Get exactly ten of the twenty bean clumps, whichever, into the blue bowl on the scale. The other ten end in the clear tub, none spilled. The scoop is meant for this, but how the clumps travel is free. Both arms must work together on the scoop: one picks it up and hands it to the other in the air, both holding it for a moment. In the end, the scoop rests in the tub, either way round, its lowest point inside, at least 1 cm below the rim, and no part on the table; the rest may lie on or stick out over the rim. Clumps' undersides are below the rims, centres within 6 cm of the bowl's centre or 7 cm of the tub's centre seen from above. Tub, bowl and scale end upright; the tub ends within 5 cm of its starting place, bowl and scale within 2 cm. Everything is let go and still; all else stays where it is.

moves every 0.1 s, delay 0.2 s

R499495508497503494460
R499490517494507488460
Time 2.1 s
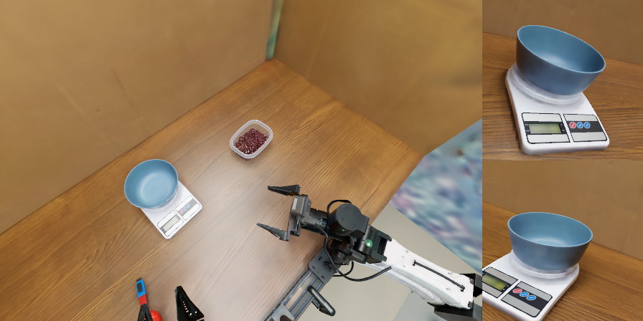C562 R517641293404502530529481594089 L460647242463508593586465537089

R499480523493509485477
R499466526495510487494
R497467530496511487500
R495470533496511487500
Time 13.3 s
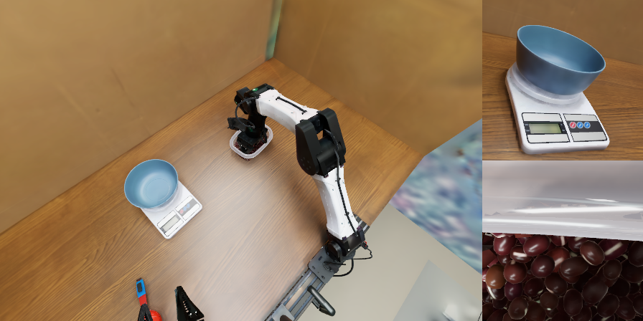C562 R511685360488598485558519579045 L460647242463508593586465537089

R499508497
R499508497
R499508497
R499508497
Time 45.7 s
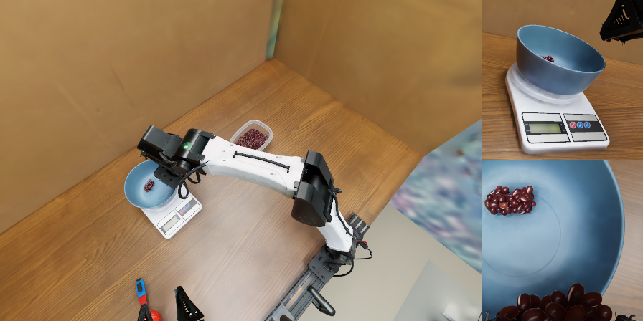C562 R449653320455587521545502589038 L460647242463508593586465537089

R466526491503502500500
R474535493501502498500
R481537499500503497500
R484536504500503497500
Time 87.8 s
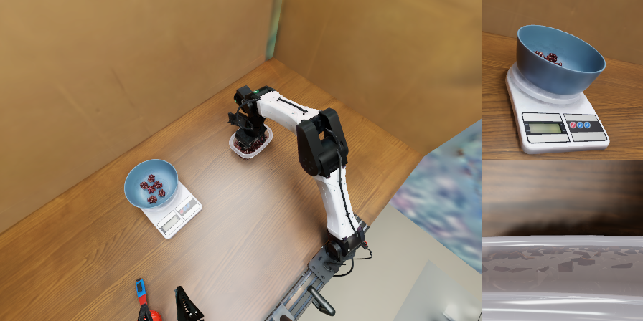C562 R509686365484599497567513573040 L460647242463508593586465537089

R501509497499500498495
R501509497499500498495
R501502499499500498507
R501494501
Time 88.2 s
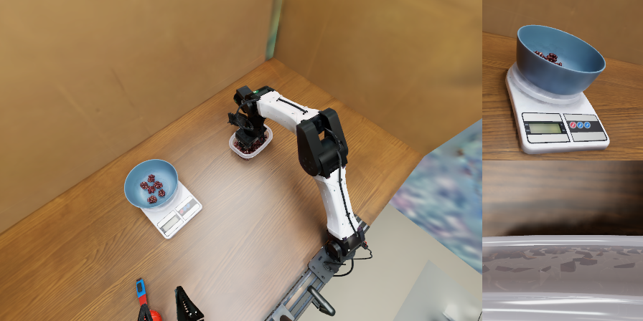C562 R509686365484599496567514573039 L460647242463508593586465537089

R503479502
R505464503
R509450501505498501500
R512442501509497502500
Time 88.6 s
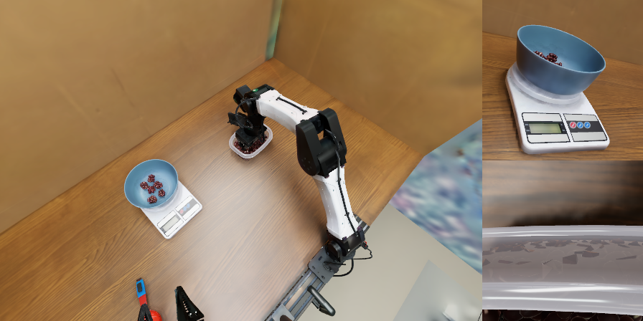C562 R510685364486599494567514573039 L460647242463508593586465537089

R518436495516495502500
R523433491523494502500
R520450494519495501500
R515469497511496499500
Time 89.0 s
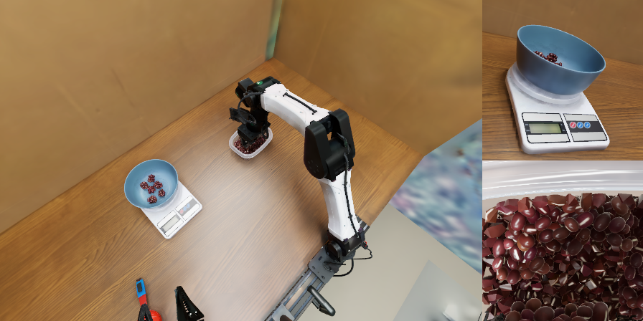C562 R512674362485599498566511574039 L460647242463508593586465537089

R509486500506497498500
R508492499504497497500
R506490500504498498500
R505488501504498499500
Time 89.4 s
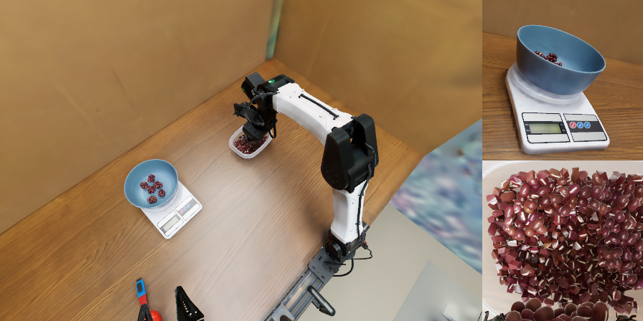C562 R515666360484598507564505577039 L460647242463508593586465537089

R505488501504498499500
R505488501504498499500
R505488501504498499500
R505488501504498499500
R505488501504498499500
R504488500504498499500
R504489500503499500500
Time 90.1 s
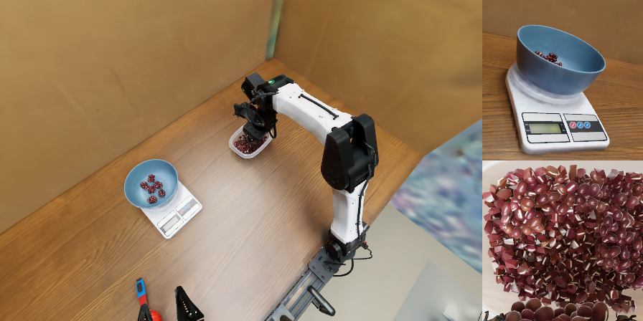C562 R515666361485599508564504577039 L460647242463508593586465537089

R503491499
R502496499
R502497499
R502497499
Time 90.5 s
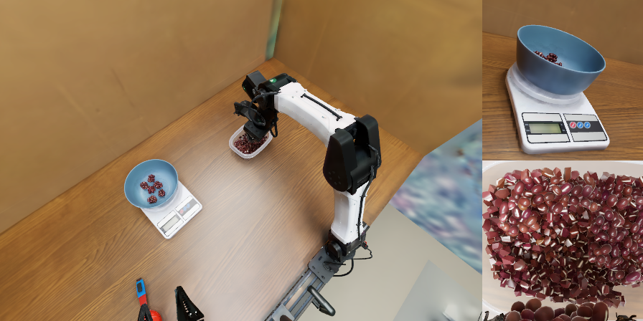C562 R516664361485598510563502578039 L460647242463508593586465537089

R502497499
R502497499
R502497499
R502497499
R501498499
R501499500
hold
